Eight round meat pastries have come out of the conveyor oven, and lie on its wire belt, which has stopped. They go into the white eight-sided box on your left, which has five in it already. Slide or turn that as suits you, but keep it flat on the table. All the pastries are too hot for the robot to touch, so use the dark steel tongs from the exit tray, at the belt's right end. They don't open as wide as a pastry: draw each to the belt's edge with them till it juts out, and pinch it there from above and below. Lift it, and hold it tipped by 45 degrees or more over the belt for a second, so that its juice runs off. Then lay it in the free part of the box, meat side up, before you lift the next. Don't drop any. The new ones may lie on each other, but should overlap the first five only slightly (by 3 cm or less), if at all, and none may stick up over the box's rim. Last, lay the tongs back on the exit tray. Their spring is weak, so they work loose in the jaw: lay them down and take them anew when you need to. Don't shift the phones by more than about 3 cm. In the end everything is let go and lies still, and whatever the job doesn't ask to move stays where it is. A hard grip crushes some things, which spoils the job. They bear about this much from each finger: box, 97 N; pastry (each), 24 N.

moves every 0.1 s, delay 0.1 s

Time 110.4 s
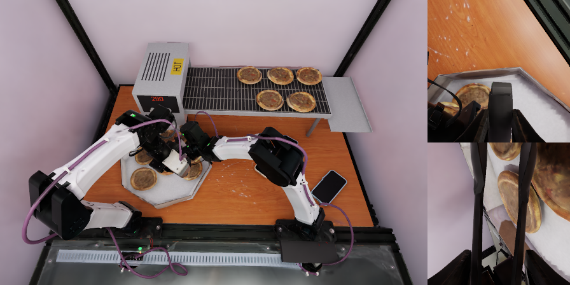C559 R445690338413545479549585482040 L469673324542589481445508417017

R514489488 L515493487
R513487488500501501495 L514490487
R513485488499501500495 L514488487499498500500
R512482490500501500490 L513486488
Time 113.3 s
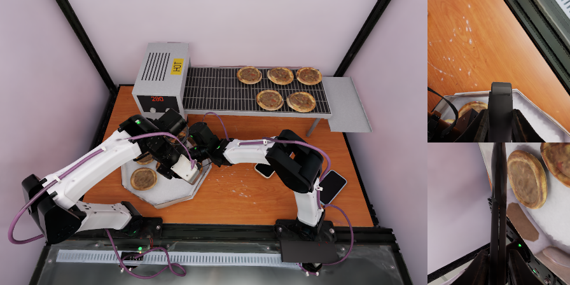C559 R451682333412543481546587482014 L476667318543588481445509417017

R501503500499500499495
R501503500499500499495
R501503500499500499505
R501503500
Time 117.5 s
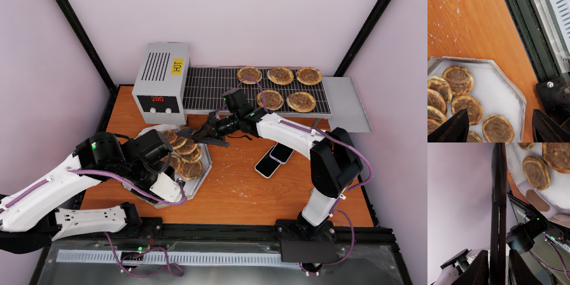C559 R478657348409537480542584464014 L462655303529596502460514409050

R531457519503504506490 L496506500505490503500
R533458520502505505490 L497505501506490502500
R534460520502506505490 L497505501507491501500
R534463520502506504490 L497505502507491501500
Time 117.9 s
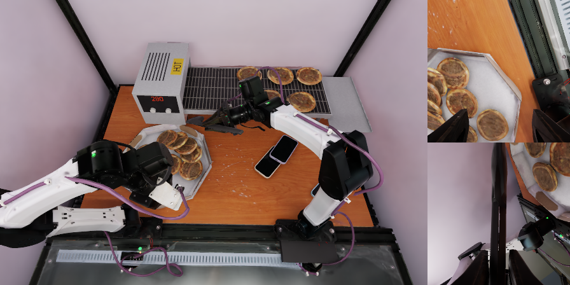C559 R488648355407534486536584460014 L460657301525597506463515408050

R536467520501507503490 L497504503507490500500
R536469521500508503490 L498503504507490499500
R536471521500509502490 L498504504507490499500
R537474522499510502490 L499503504508491499500
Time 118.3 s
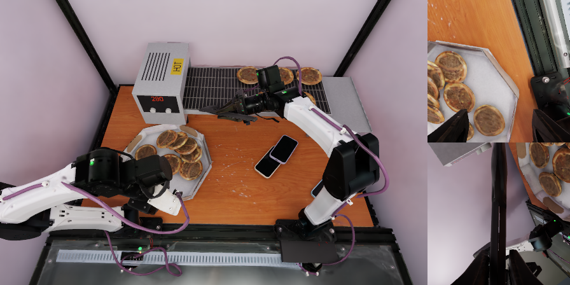C559 R499641363406532494531583454014 L458659299523597511467519407050

R538475522498510501490 L500502504508492498500
R538477522498510501490 L501502504508492498500
R538480523497511501490 L501502505507492498500
R538485524496511500490 L501501505506492497500
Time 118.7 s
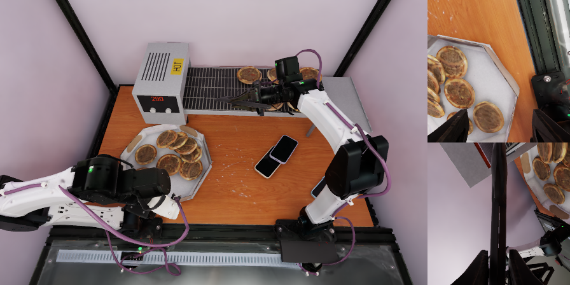C559 R511637371406532505525581447014 L456661298523596517470523408050

R537490524494511500490 L501500506506493497500
R538493526493512500490 L502499505505494497500
R538498528492512500490 L503498505504496497500
R538502528490512500490 L504498505504496498500
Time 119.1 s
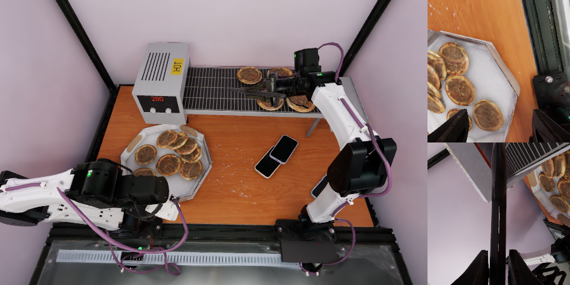C559 R523633378407533516518579442014 L456661298524595520473526407050

R539502528490513500490 L504499505504497498500
R540502527490513500490 L504499505503497499500
R539502525491513500490 L504499505503498499500
R527502519493509500490 L504499503
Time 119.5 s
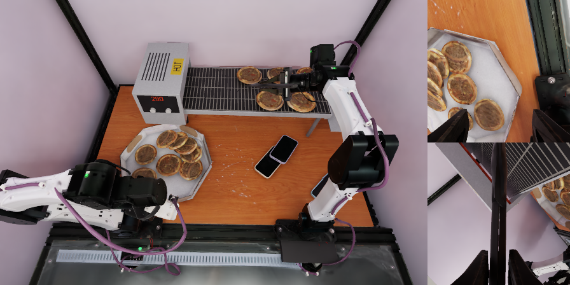C559 R535633386410535526510574434014 L455661298525594523475529407050

R524503517493508500490 L504499502
R522503515494507500490 L504499501
R524503516495508499490 L504499500
R524503515495508499490 L503499499
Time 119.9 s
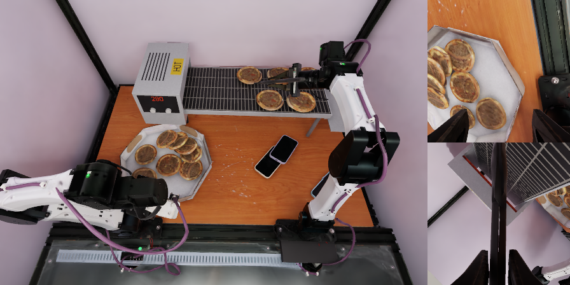C559 R541633390411535529505571430014 L456661299524594525477530408050

R520503514496507499490 L502499499
R516503513496505499490
R514504512496505499490
R514505511497505499490
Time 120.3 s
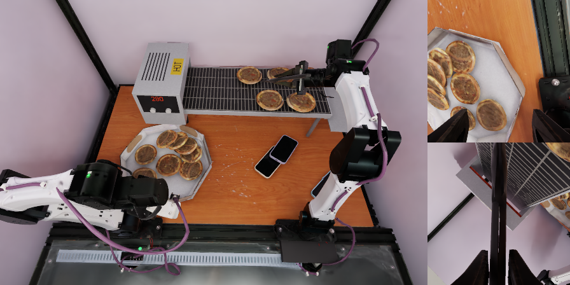C559 R547633393413536534501569428014 L456661299525594525477531408050

R511505509497504499490
R511504509498504499490
R512504511498504498490
R512503511498504498490
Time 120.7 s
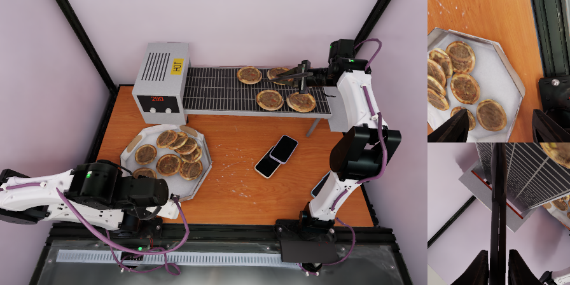C559 R549633394413536535499568427014 L456661299525594525477531408050

R510503510499504498490
R508504508499503499490
R506504506499503499490
R506504506499503499490
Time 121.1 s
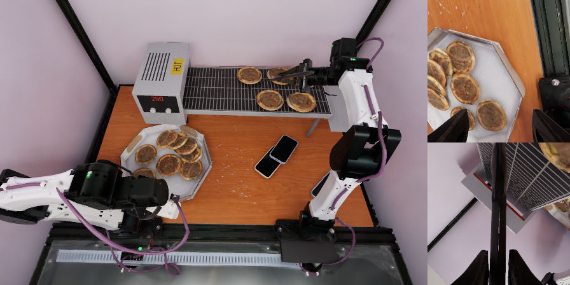C559 R550633395414537536498568426014 L456661299525594525477531408050

R506504506
R506504506
R504504506
R502503505
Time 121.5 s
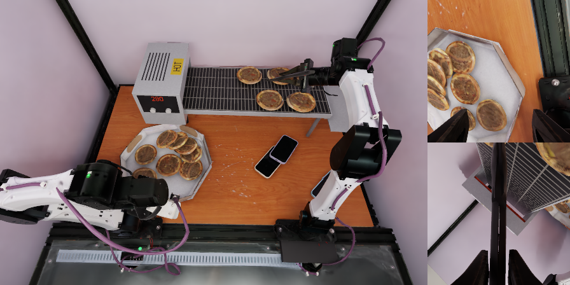C559 R551633395415537537497567426014 L456661299525594525477531408050

R501502503
hold
hold
hold
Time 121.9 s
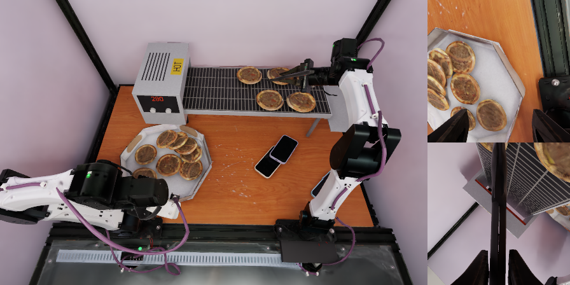C559 R552634396415538538497567426014 L456661299525594525477531408050

hold
R500505501499499500490 L504497501500497498500
R500512503497499500490 L508495503500494496500
R500526507493499500490 L516489506501489494500
R501537511491499500490 L523483508501485491500
R500530508493499500490 L521484508502486492500
R499524497496499499490 L520485508502486491500
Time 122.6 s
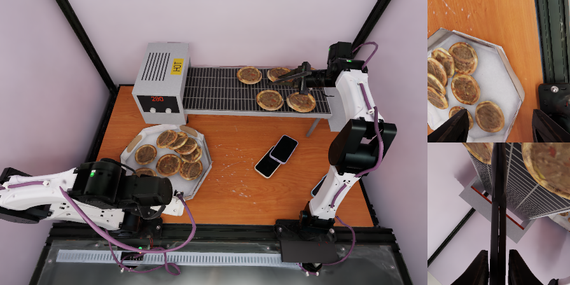C559 R553641399415539535496562422014 L460659299526593526485530406050

R498516486 L518486509503486491500
R497517469497500499490 L522484510503484490500
R497517455494500499490 L525481511503483488500
R497515452491501500490 L523483510503484489500
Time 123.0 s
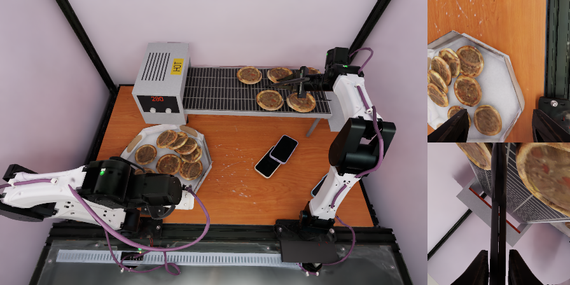C559 R552644398415538536498566425014 L466656300527592530497532405050

R498512456489501500490 L523484510503484489500
R498511461488501500490 L522484509503485489500
R497509465487501501490 L523483510503484488500
R497507467487501501490 L524483510503484488500
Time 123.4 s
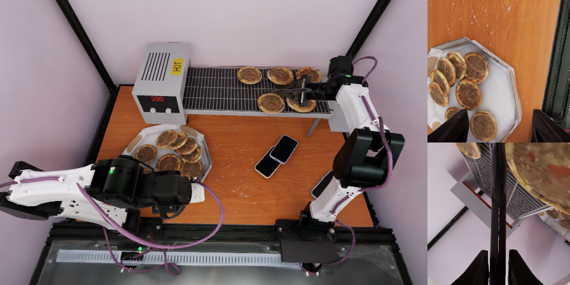C559 R552644390415538537499568427014 L472653302529589534512532406050

R497506473488501501490 L524483510502484487500
R497505477490501502490 L525483509502484487500
R497493481498500502490 L525483509502484487500
R497481482505500501490 L525483509503484487500
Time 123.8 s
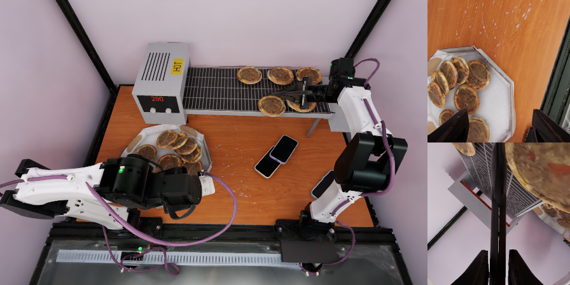C559 R552644387416539537499567426014 L479650303532587538526531409050

R496472483511503500490 L524484509503484487500
R496465485518505499490 L523485509503485487500
R492471481521510497490 L523485509502485487500
R489479479523514495490 L523484509502485487500
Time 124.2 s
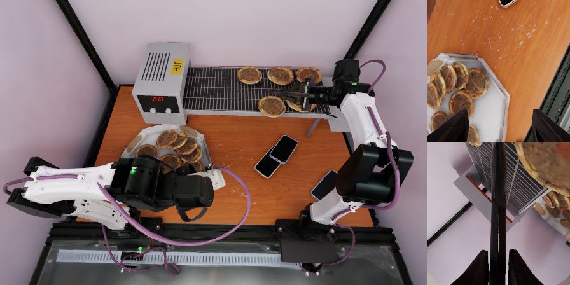C559 R552639383417536543496573432014 L486647303534584543540528413050

R485490475522517493490 L524483509502484486500
R482492475523519493490 L525484508502484485500
R483494478524521492490 L526484508502483485500
R487496480524523493490 L527484508502483484500
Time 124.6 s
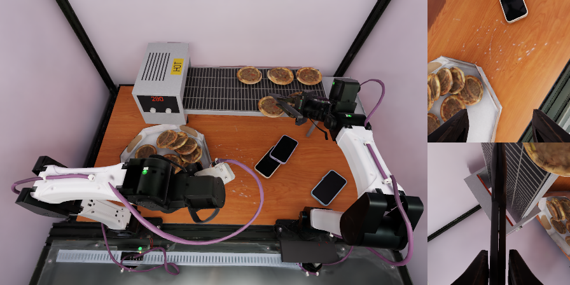C559 R547638372426532559494584447014 L493645304537580547553523418050

R490498481523524493490 L527483509502483484500
R493500482522525494490 L527484509502483483500
R494502480522526494490 L528483508502482483500
R494503478522527495490 L529483508501482482500
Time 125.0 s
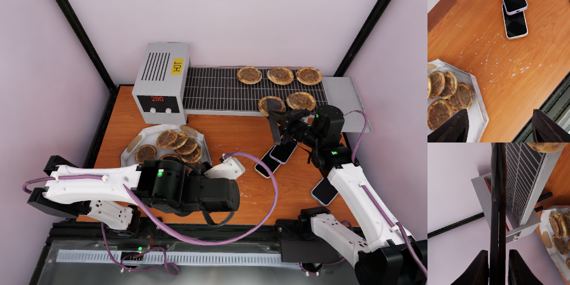C559 R539641361438526574495593463014 L502643304539576551566516426050

R501499486518525497490 L524485507502485485500
R506496491517524498490 L520487508502486485500
R509493495516524499490 L518486508502486486500
R505499491516521500490 L519491509502484486500
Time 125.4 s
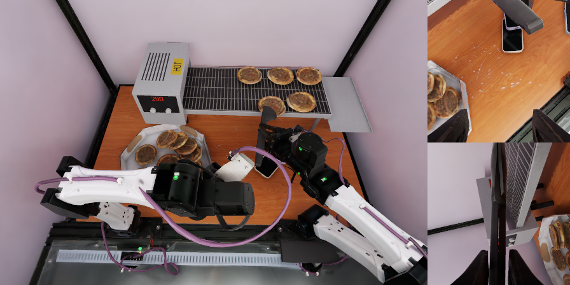C559 R533645353449518584497597477014 L509641304541573555575507435050

R499503486515516500490 L521496511501483487500
R503508490514514500490 L521512515501480489500
R507511494513512500490 L520520518501479491500
R507511496511510500490 L518523521501479492500
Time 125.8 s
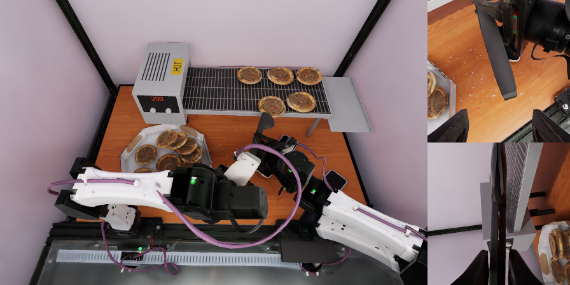C559 R529651348456512589498599486014 L516643305539570559584500445050

R507504498509508501490 L512516518502484493500
R505498498507506501490 L508512522503488495492
R505495499506504502490 L504509523504491496492
R505498499505503501490 L503511524504493498494
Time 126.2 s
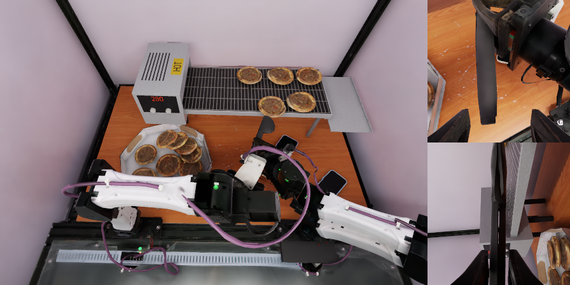C559 R530654347460508591499600491014 L521649307535570562589495455045

R504501498504503500490 L503514523504494500500
R504502498503503499490 L503513520504495500500
R503502498502502499490 L502511518504496501500
R503501499502502499490 L500510516504497501500
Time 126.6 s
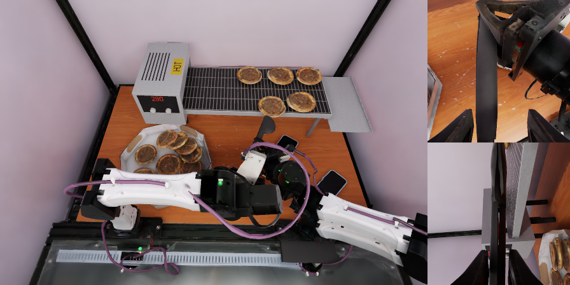C559 R530654347461506592498600493014 L523652311535569564591493459042

R503502499502502499490 L498509516504497502500
R503501499 L497511516504498503500
R503500499 L496511517504497504500
R503499498 L496510515504498504500
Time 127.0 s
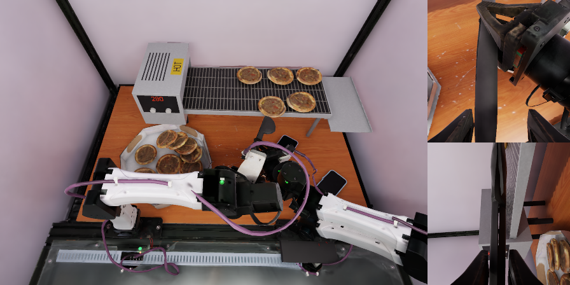C559 R530656347461507592500600492014 L524653312534568564591493459042

R502497498 L495508513503498504500
R502498499 L495507511503498503500
R502499500 L495506510503498503500
L495506510503498503500
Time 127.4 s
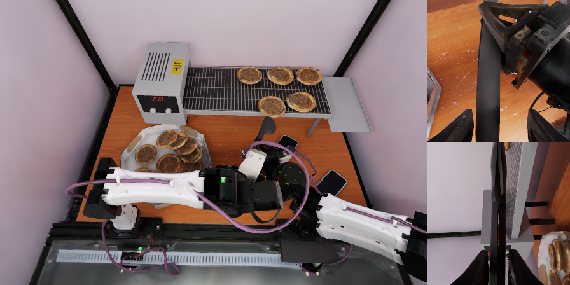C559 R530655347462505592498600494014 L524654313534568565591493460042

L495506510503498503500
L496504509503498503500
L497501507503499502500
L499499504
